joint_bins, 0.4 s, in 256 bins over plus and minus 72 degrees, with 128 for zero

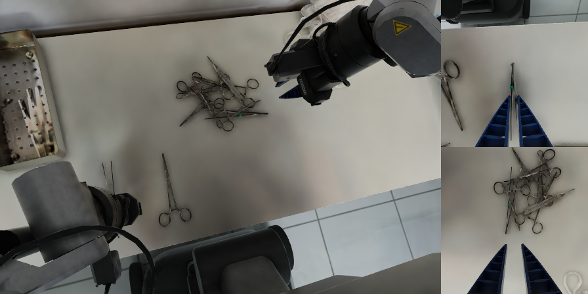R joints -43 -43 34 -98 115 -89 43, 371 -122 104, -1 28 -96, 100 5 0, 21. L joints -57 79 -96 -127 -129 -47 16, 211 261 23, 0 -8 -100, 3 100 -8, 10. Camera 191 172 703, 14 -22 -97, -23 -96 18

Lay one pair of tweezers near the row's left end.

112 137 151 144 130 135 119 53 129 127 128 129 126 128 127 57
